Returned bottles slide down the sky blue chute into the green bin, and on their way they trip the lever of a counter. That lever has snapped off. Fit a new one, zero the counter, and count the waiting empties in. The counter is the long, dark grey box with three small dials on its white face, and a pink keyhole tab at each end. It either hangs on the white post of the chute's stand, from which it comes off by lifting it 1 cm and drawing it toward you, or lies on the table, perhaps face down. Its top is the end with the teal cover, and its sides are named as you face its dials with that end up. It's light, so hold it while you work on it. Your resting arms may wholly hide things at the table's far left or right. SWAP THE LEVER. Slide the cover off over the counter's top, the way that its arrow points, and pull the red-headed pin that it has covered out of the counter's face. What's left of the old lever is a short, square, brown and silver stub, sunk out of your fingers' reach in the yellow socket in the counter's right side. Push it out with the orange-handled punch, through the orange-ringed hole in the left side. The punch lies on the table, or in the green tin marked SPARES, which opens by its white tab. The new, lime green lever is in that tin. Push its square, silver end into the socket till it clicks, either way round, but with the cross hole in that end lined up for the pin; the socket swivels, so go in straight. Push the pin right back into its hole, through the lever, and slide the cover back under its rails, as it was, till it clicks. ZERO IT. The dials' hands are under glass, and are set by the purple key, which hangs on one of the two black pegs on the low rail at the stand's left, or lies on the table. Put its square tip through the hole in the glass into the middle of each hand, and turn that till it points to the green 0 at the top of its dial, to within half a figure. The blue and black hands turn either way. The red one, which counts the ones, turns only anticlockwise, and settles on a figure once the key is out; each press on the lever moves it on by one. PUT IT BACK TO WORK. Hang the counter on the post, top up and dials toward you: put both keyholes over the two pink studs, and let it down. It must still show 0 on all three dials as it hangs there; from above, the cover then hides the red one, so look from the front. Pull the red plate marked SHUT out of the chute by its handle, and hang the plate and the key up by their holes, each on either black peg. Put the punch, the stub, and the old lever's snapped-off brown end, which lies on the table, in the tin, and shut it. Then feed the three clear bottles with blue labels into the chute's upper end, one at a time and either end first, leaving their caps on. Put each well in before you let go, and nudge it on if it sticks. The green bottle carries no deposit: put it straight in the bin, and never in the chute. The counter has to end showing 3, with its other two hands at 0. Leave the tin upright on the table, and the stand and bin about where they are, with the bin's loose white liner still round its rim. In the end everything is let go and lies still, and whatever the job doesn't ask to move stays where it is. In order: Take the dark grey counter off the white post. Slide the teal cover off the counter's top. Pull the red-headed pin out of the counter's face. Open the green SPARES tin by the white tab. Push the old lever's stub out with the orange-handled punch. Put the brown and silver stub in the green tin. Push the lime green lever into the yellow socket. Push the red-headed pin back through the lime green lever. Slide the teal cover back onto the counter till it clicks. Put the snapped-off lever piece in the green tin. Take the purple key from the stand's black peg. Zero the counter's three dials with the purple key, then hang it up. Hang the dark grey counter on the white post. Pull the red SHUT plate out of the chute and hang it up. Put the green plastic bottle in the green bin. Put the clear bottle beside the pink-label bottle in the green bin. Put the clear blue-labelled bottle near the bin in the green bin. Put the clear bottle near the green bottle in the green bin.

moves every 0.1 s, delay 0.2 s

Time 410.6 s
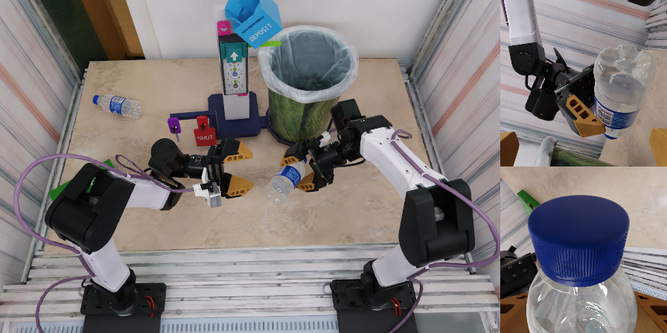C561 R524698356420559492553564445056 L503686351599494487502596471085

R495487511508499504500 L507507492499504502500
R497492509506500502500 L505507494497503503500
R499496506504500501500 L501506498496502503500
R500500502 L500504499496501503500
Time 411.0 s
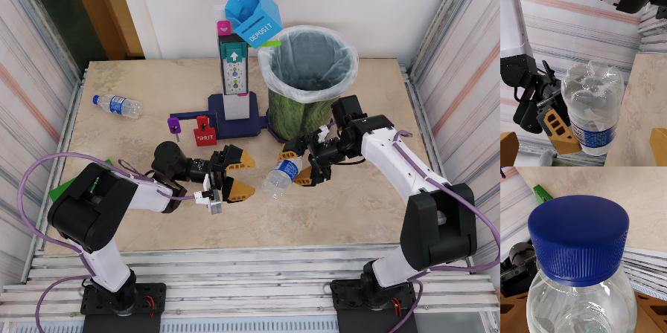C561 R522694358416555496549571450056 L504688348598495483501597477085

L500504499495501503500
L500505499495501503500
L500504498495501503500
L500502498496501502500
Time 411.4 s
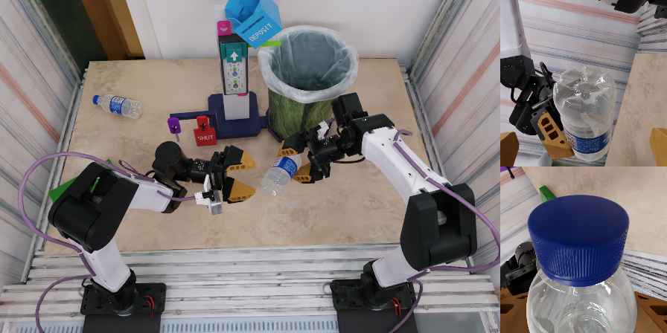C561 R521693359416554497548573452056 L504688348598496483500598478085

hold
L500498499
L500497498
L500497498
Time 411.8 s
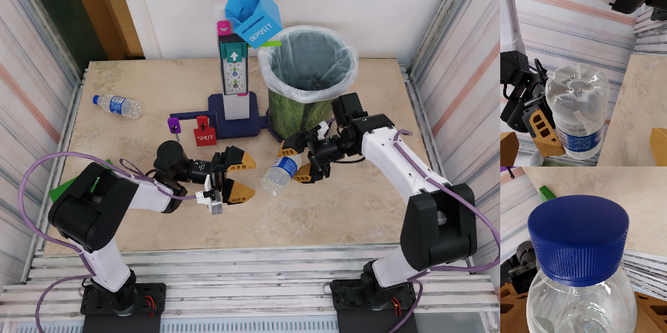C561 R521693359416554497548573452056 L504690348599497483498597474085

L500496499
L500496499
L505495497502501497500
L511493496503500495500
L516495497502500495500
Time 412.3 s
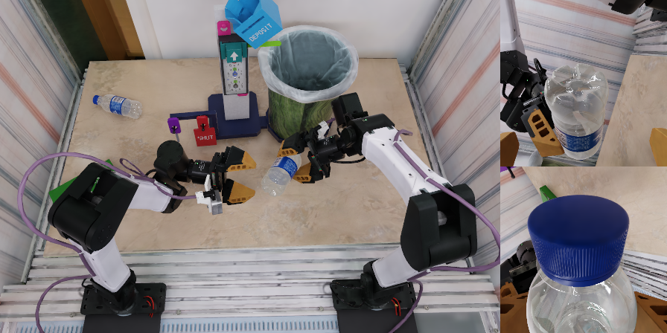C561 R521693359416554497548573452056 L504690348598497483498596473085

L519499500501498495500
L520501506500496495500
L521500509500495495500
L515497512501494496500
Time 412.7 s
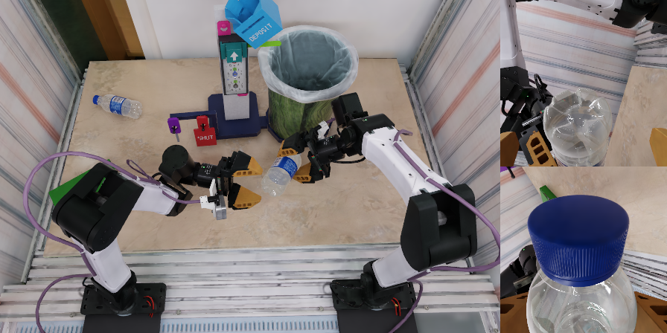C561 R521693359416554497548573452056 L508689343597495478499597474085

L514497512501494496500
L513498512501494497500
L514499510501494497500
L512501511500495498500
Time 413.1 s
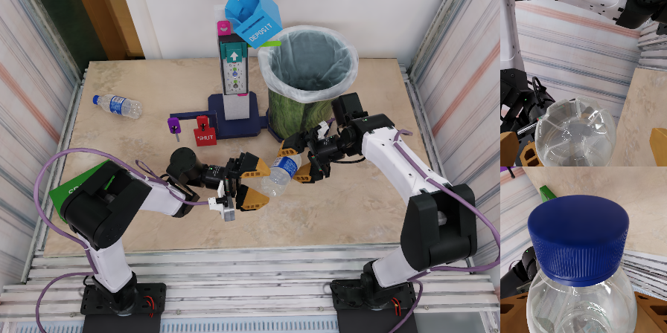C561 R521693359416554497548573452056 L513688342597493478501597474085

L511503512500494498500
L512503512500494499500
L513504511500495499500
L513504511500495499500
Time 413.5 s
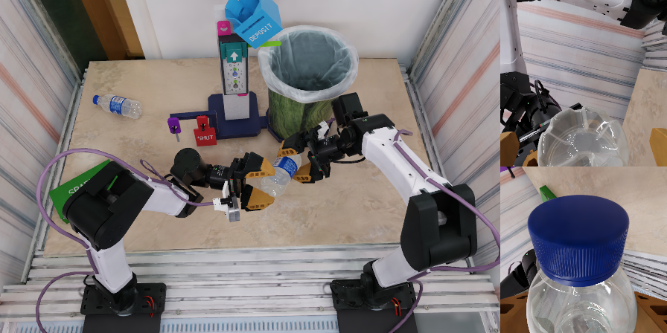C561 R521693359416554497548573452056 L515687342597492478502597474085

L510506513500495500500
L507508513499494500500
L506508513499495500495
L505508513499495500495
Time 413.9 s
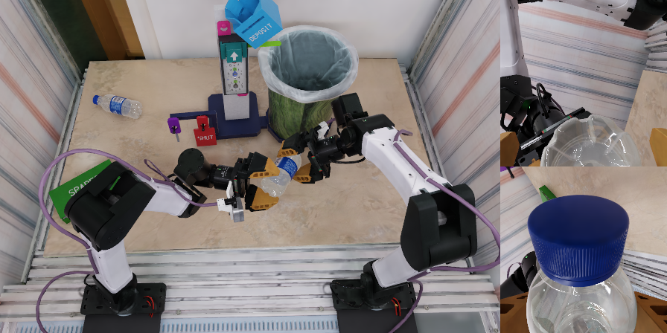C561 R521693359416554497548573452056 L517686341597491478503597475085

L505508512500495500494
L505507512500495500494
L504506510500496500494
L503503507501497500494
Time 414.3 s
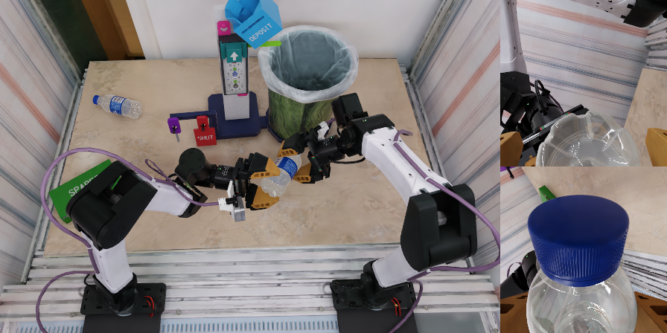C561 R521693359416554497549573452056 L518687342598492479503597474078

L501501503501498500494
L500500501501499500494
L500500500500500500494
L500500499500501500494
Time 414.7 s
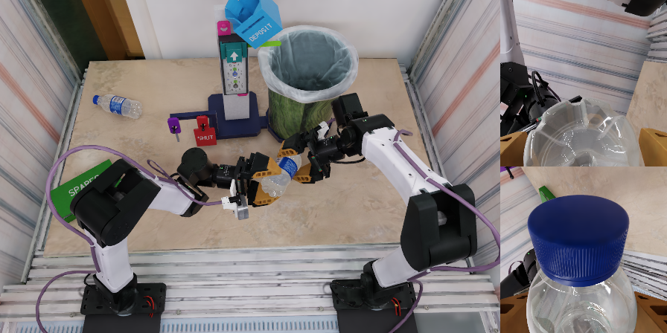C561 R521693359416554497549573452056 L519688345598492483504597475069

L500500499499501500494
L500500499500501500494
L500500499500501500494
L500500499499501500494
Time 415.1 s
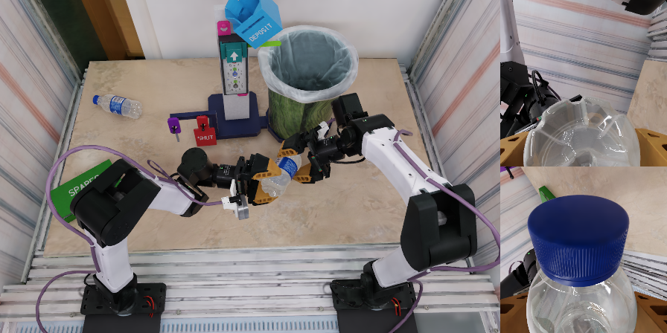C561 R521693359416554497549573452056 L519688345598492483504597475061

L500500499500501500494
L499500499500501500494
L499499499500501500495
L500500499500501500495
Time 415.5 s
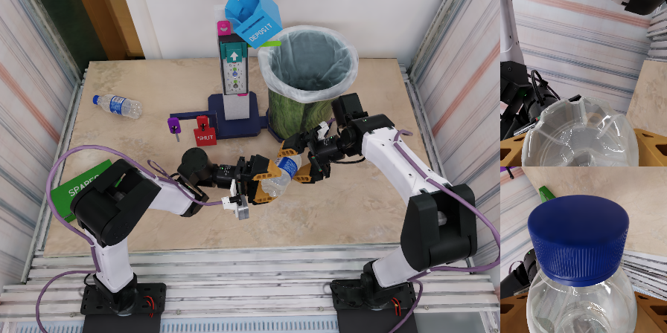C561 R521693359416554497549573452056 L519688345598492483504597475055

L500500499500501500507
hold
hold
hold
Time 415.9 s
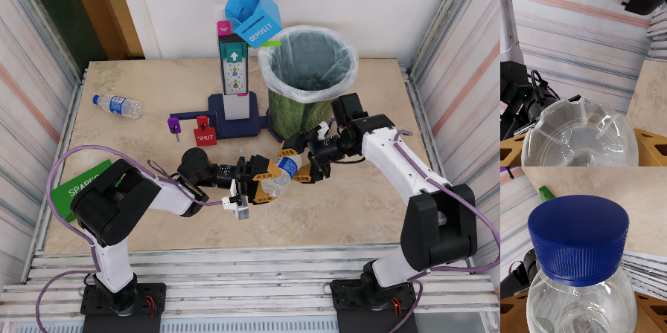C561 R521693359416554497549573452056 L519688345598492483504597475055

R500500500499500500531
R500500500499500500531
R500500500500500500520
hold
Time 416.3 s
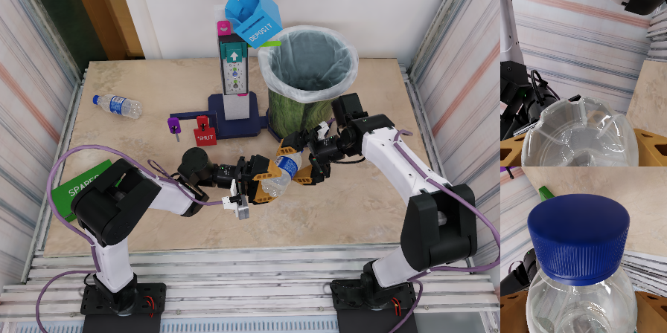C561 R521693359416554497549573452075 L519688345598492483504597475055

hold
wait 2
R511495495498498499500
R522489489497496499500
R529481493498497499500
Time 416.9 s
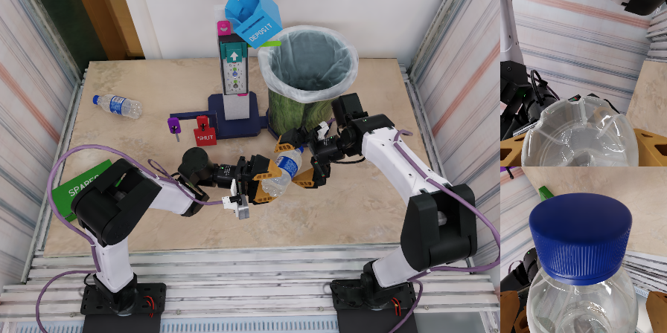C561 R522693359416554497549573452086 L519688345598492483504597475055

R531475499
R524476504501500502500
R519480507501501502500
R511484516504506498500 L487492507495497500500
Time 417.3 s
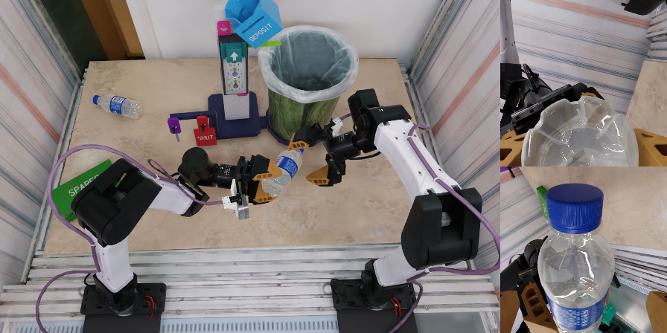C561 R530688358418557497551573454086 L519688345598492483504597475055

R505484525507511495500 L474485514490494500500
R495481533515517492500 L455474524486489500500
R489474541523522489500 L441463531485486499500
R478469544530525489500 L435458532482485498500
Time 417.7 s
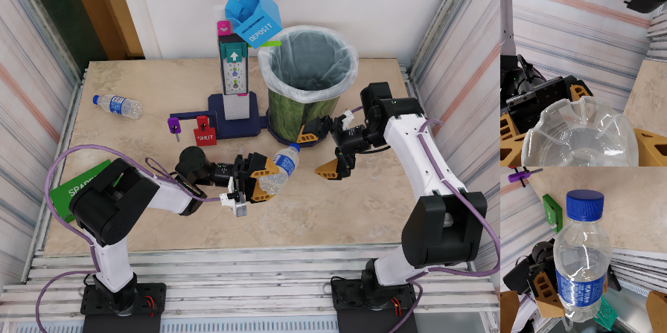C561 R534684361419559504551572453086 L516687348599491486504595469055

R474472548532529491500 L436463531478485499500
R471480552531531493500 L438468529472485499500
R471481555532532495500 L439469528469485499500
R471479554534532497500 L442465528467485496500
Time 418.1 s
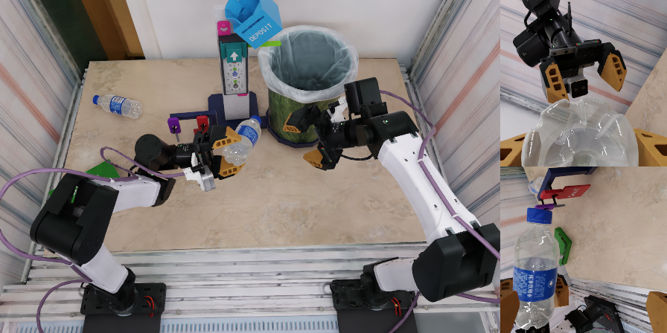C561 R525678366429564531554577466086 L495672359599486506515591461055

R473476551536532498500 L445460529467485493500
R475475544534531500500 L451450532467486490500
R477476539532530502500 L455442533468486487500
R481483534526526503500 L461436534469486484500
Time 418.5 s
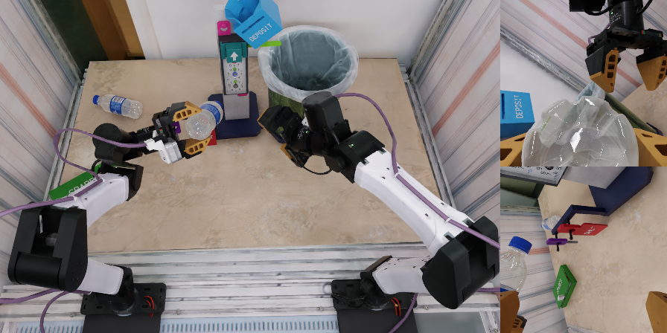C561 R513679373442558558556579477086 L476660369595485527528578444055

R484489528522523503500 L465434537469485481500
R488490522517518503500 L471431541468485478500
R489491517514513504500 L473429545468484475500
R494490515510510505500 L479432549467485473500
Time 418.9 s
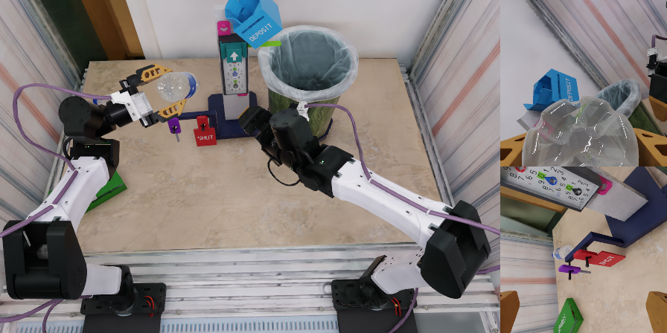C561 R504678377455546577556581485086 L465639378589481541543559432055

R498491514508508505500 L482439556465486472500
R499492513506507505500 L490448563462489471500
R499493511505506504500 L497452565461491470500
R498495510504505504500 L509462563461493470500
